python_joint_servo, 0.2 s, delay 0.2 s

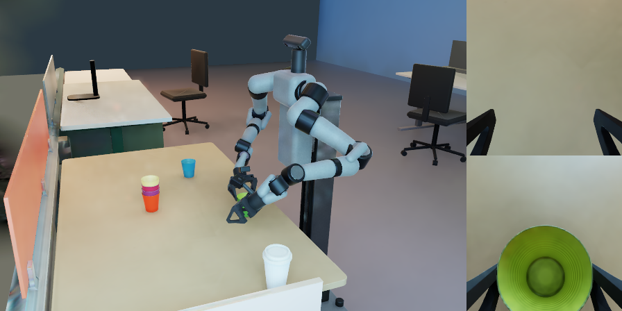R joints 13 54 -46 -132 -12 22 -34, 269 42 78, 5 76 -65, 100 -8 -1, 76. L joints 43 56 45 -128 27 26 -58, 410 340 171, 53 -53 -67, -71 -71 0, 89. Torso joints 699. Base. Camera 818 1576 863, -29 -89 -34, -95 31 0
right.servo_j([0.232, 0.938, -0.801, -2.300, -0.210, 0.386, -0.597])
right.gripper.move(0.076)
left.servo_j([0.754, 0.975, 0.792, -2.238, 0.468, 0.449, -1.011])
left.gripper.move(0.089)
torso.move(0.699)
base.move(0.000, 0.000, 0.000)

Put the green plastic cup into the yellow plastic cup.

right.servo_j([0.219, 0.965, -0.801, -2.376, -0.190, 0.445, -0.592])
right.gripper.move(0.069)
base.move(0.000, 0.000, -0.001)
